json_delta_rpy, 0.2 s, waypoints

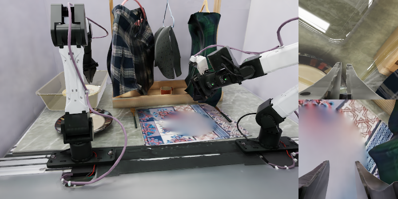R 212 -123 127, 77 42 -48, 60 -75 29, 32. L 413 340 142, 34 14 -93, 54 -84 7, 8. Camera -544 151 439, 91 -9 -39, -10 -99 0

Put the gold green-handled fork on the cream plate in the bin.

{"right": {"position": {"x": -11.1, "y": -23.9, "z": -24.4}, "rotation": {"roll": -6.1, "pitch": 5.2, "yaw": -2.2}}, "left": {"position": {"x": -19.3, "y": -3.9, "z": -6.5}, "rotation": {"roll": 1.8, "pitch": 6.0, "yaw": -1.5}, "grip": 0.09}}
